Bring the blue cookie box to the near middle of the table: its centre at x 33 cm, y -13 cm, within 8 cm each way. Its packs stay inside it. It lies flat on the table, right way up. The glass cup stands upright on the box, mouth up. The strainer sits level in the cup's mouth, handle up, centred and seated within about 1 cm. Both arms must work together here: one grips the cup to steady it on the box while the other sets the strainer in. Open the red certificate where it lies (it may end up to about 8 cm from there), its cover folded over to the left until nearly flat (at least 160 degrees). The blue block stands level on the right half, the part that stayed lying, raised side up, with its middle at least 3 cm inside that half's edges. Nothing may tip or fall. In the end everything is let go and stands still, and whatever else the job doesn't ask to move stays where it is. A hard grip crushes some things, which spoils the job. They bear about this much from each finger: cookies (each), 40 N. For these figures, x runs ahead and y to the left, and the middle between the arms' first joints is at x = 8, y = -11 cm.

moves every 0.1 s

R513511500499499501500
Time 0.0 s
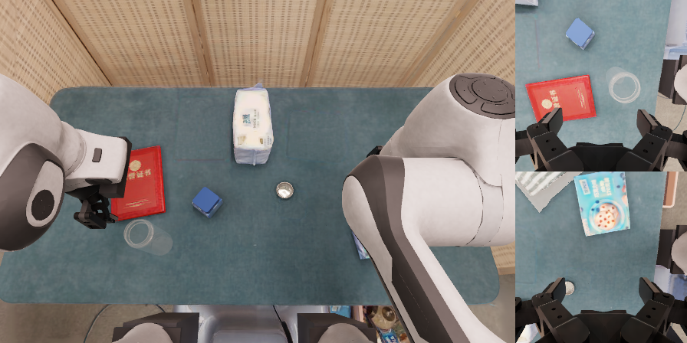C570 R557653287502600496501496400085e554566172 L431651289501600500501500400085e429567170

R525522500498498502500
R541536501496497503500
R553548501495496502500
R559555501493495502500
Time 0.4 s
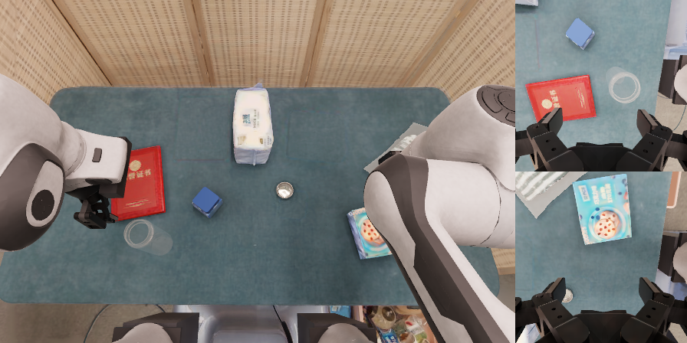C570 R567660287498600495503495400085e555564175 L431651289501600500501500400085e429567170

R560558501493495502500
R559557502492495502500
R558556502492495502500
R557554502492494501500
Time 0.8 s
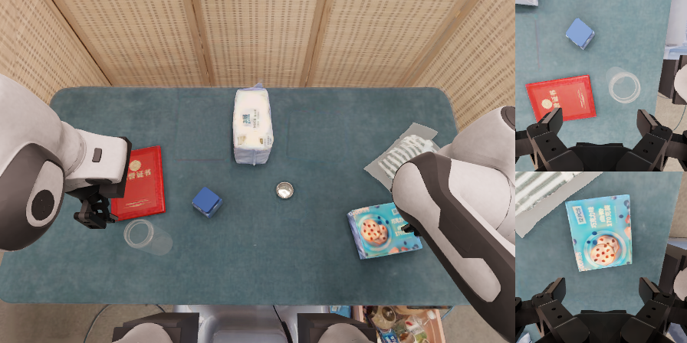C570 R583675287494599490506491401085e558560189 L431651289501600500501500400085e429567170

R556551503493494501500
R554547504493494501500
R552544504493495501500
R548540504493495501500
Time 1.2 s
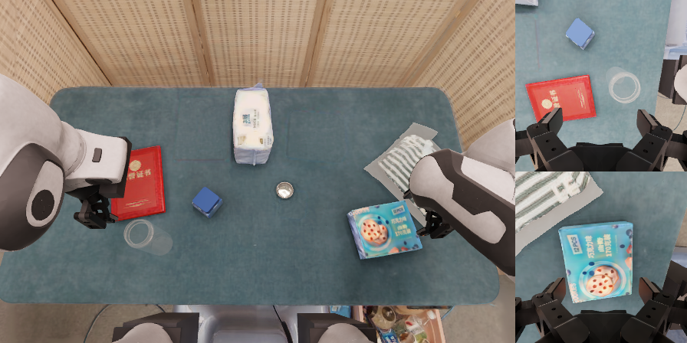C570 R597688287492599486510486401085e562558205 L431651289501600500501500400085e429567170

R544538504494496501500
R538535504495496501500
R534533504496497502500
R529530504496497503500
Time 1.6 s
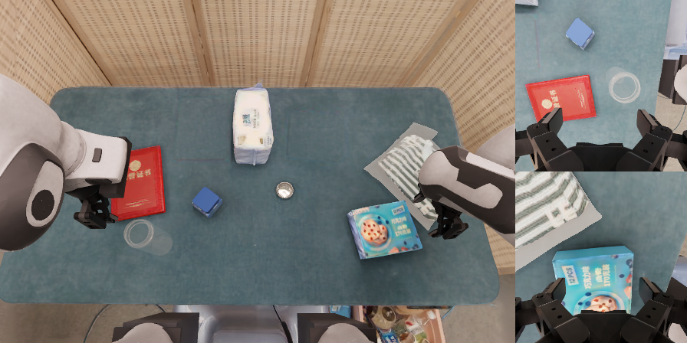C570 R607696287492598481513483402085e565559218 L431651289501600500501500400085e429567170

R526527504497498503500
R522523504497498502500
R519521504498498502500
R515517503498499502500
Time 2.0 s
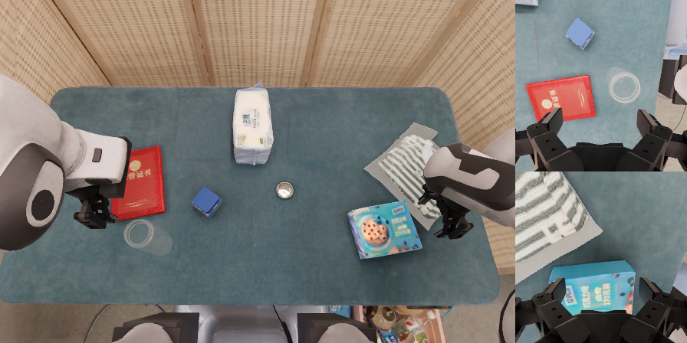C570 R613702287491597478515480403085e567562228 L431651289501600500501500400085e429567170

R512515503
R509511502
R506509502
R504507502
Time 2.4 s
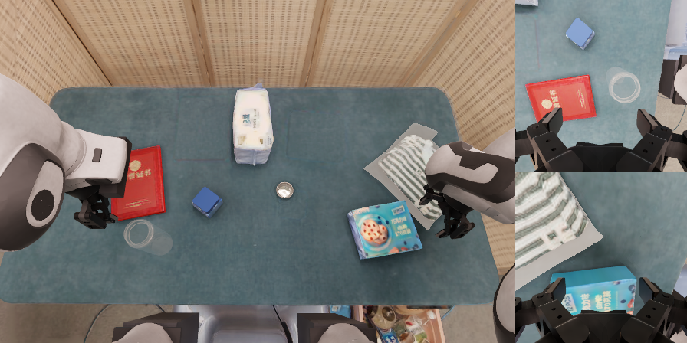C570 R615703287491597477515479403085e568563231 L431651289501600500501500400085e429567170

R503506502
R503506501
R503506501
R503506501
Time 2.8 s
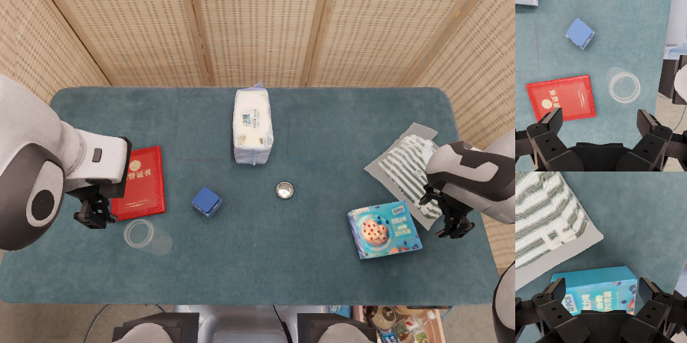C570 R615704287490597478516479403085e568563231 L431651289501600500501500400085e429567170

R503505501
R502503501
hold
hold
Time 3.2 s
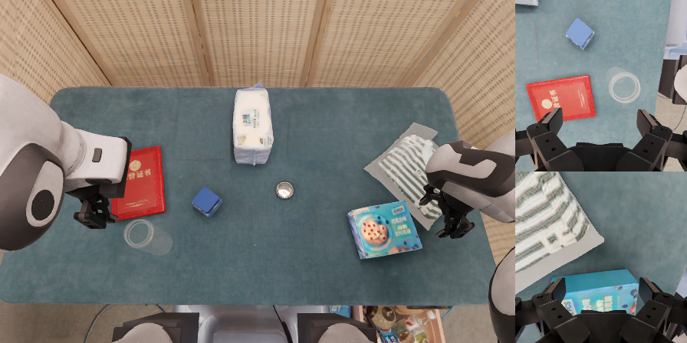C570 R616705288490597477516479404085e569564233 L431651289501600500501500400085e429567170

hold
R499498500
R499498499
R498499499
R498499499
R498499499
R498499499
R498499499
R498499499
R498499499
R498499499
R498499499
R498499499
R498499499
R497513499
R497528499
R497541499
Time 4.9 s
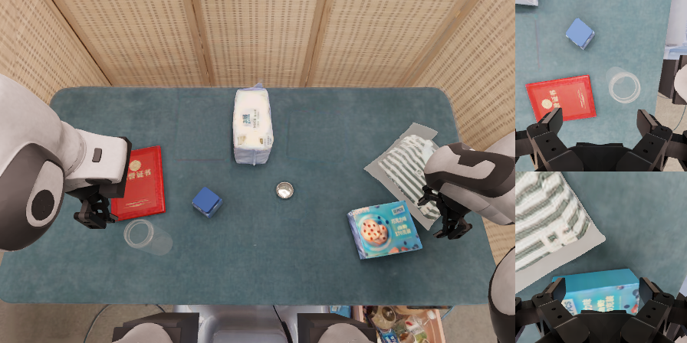C570 R615707287489597479516481403085e569564234 L431651289501600500501500400085e429567170

R498550499
R493543499
R489533498497499499500
R475520495498502499500
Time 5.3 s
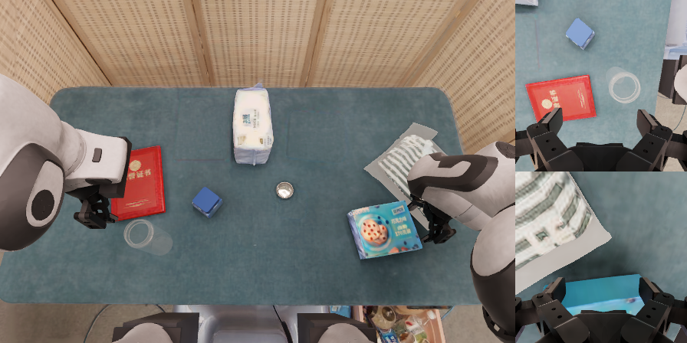C570 R612718286489597478516480403085e570567241 L431651289501600500501500400085e429567170

R463510493499505499500
R448505491499506499500
R436502491499505499500
R429500491500503499500
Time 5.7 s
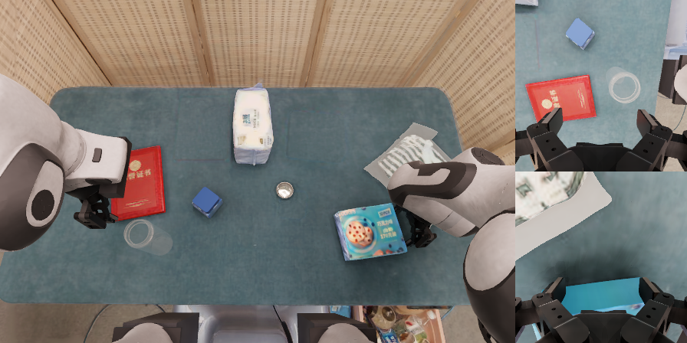C570 R599720284488597477514479403085e567566239 L431651289501600500501500400085e429567170

R427498492
R429498491
R431498491
R432498491
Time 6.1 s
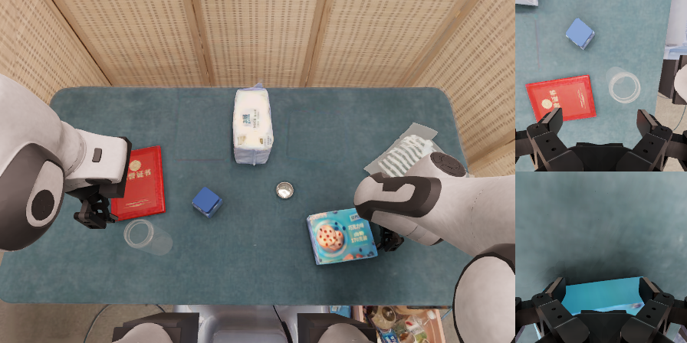C570 R579720282488597478514479403085e562563234 L431651289501600500501500400085e429567170

R432499492
R432499492
R432499492
R433500492
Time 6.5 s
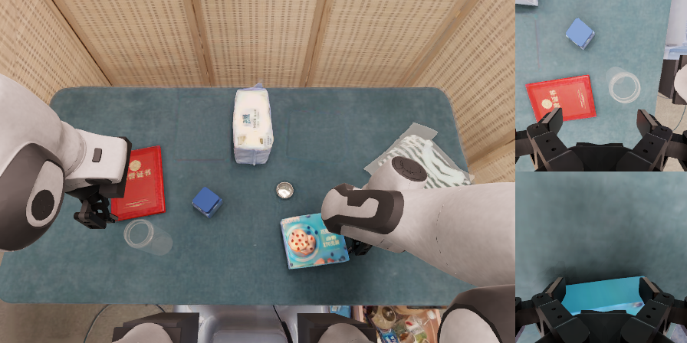C570 R559720279488597478513479403085e557562231 L431651289501600500501500400085e429567170

R433500492
R433500492
R433500492
R436499492
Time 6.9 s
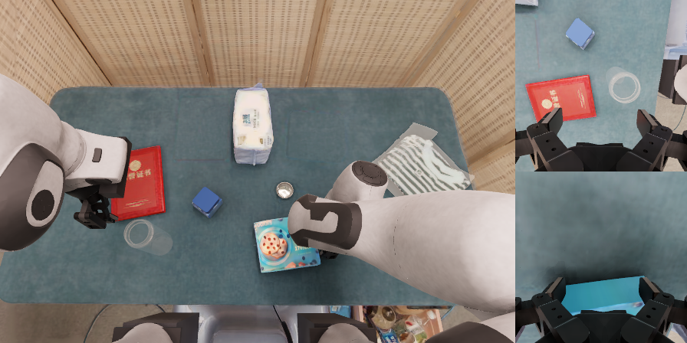C570 R540719277488597478513479403085e551561229 L431651289501600500501500400085e429567170

R439500492
R448500493
R454500495
R464500497
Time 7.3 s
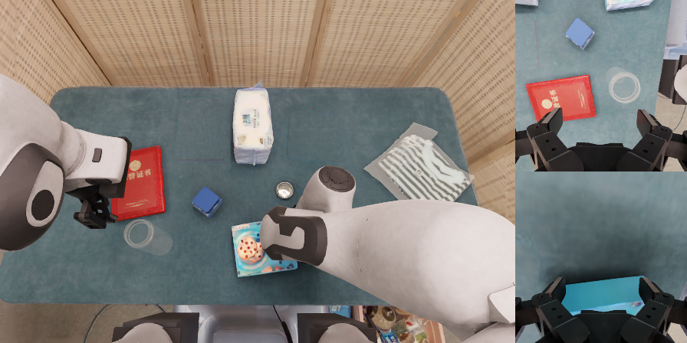C570 R526719274489597478514480403085e547561228 L431651289501600500501500400085e429567170

R471500500
R479501502
R485501503
R488501503
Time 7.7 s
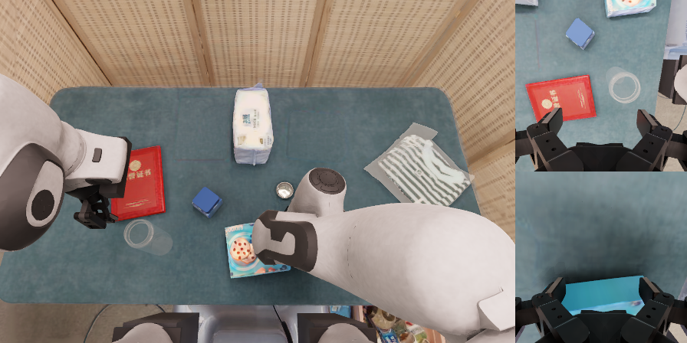C570 R523719274489597478514480403085e546561228 L431651289501600500501500400085e429567170

R489502503
R489502503
R489502503
R490502503
R493502502
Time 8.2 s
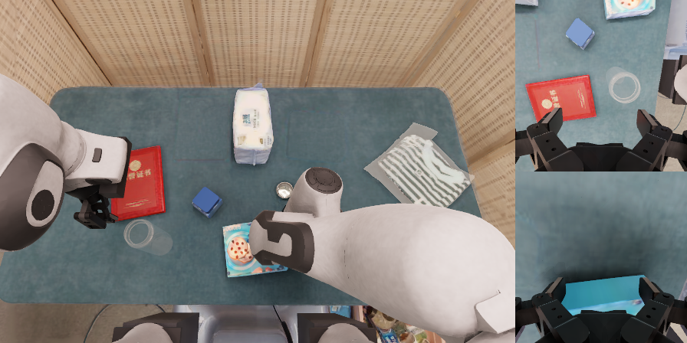C570 R520719274489597479512480403085e546561228 L431651289501600500501500400085e429567170

R496503501
R499504500
R501504500
R501503500
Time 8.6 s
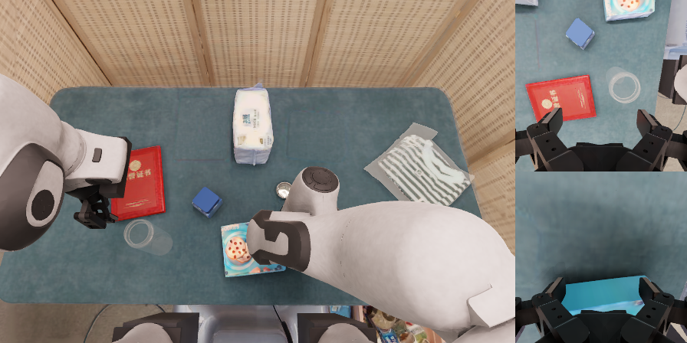C570 R519719275489597478511479403085e545562229 L431651289501600500501500400085e429567170

R502501500
hold
R502499500
R502499501
R502499501
R502499501
R502499500
R502499500
R502499500
R502499500
R502499500
R502499500
R502499500
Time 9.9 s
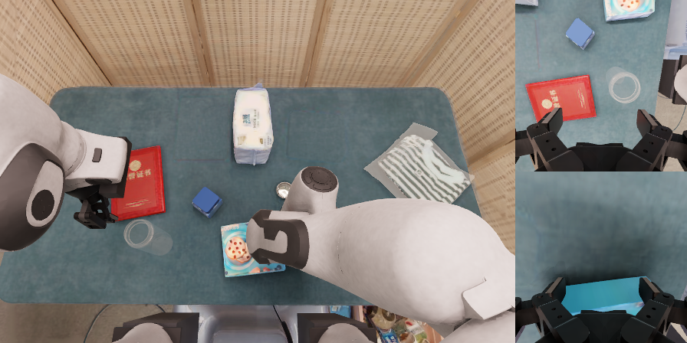C570 R519720275489597478511479403085e545562229 L431651289501600500501500400085e429567170

R510489501 L493512502503496495460
R517479502 L486523504505491491460
R512466503500499500460 L481532505507488487460
R504454502500498499460 L479538503507487485460
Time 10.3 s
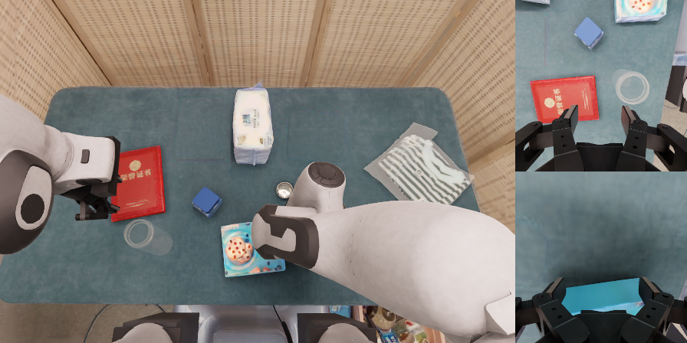C570 R522716277488597478510479403077e547561226 L427655291508600505509504400045e428567170

R497450501501498499460 L481536502506489486460
R482457504502498497460 L484534502506490487460
R472467507503498496460 L485532503506490487475
R462476509502498494460 L485532504506490488491
